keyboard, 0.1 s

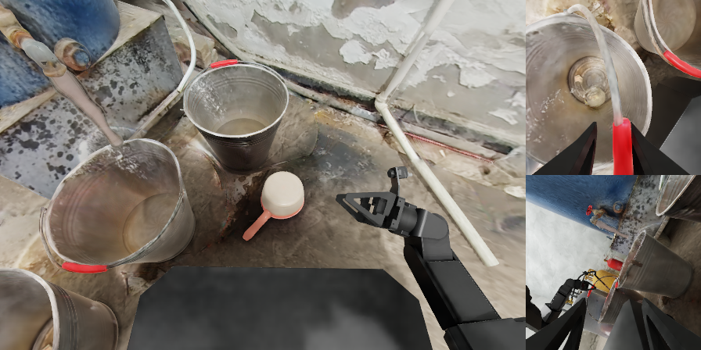R 169 454 201, -94 -15 31, -2 92 39, 56. L -487 391 -33, -5 98 18, 92 -3 40, 30. Base. Camera 823, -1 87 50, 100 1 0

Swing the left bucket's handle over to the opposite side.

L> d12 f11 w7
